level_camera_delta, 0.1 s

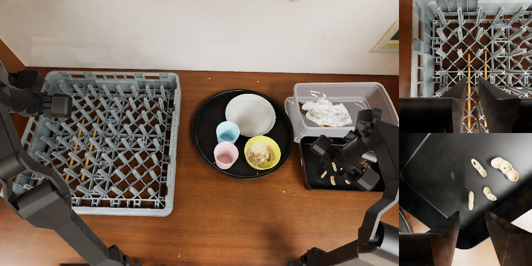R 406 735 233, -1 100 -2, 70 0 -71, 32. L -438 605 376, 0 92 38, 100 1 -3, 13. Camera 805, -1 90 44, 100 1 0

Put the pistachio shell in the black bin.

R490499508500501499499 L500500500500500500501
